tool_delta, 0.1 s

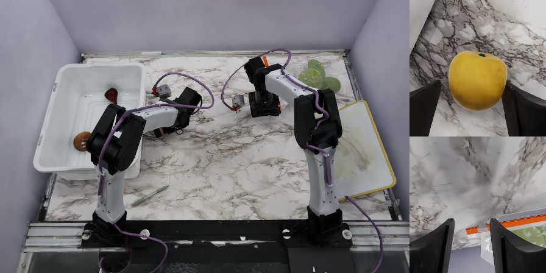R 237 924 645, 16 97 19, -10 -17 98, 45. L -159 942 583, -44 72 53, 85 14 51, 74. Camera 970, -1 87 50, 100 2 0

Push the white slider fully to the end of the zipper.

R495503497497501501501 L500500500500500500501
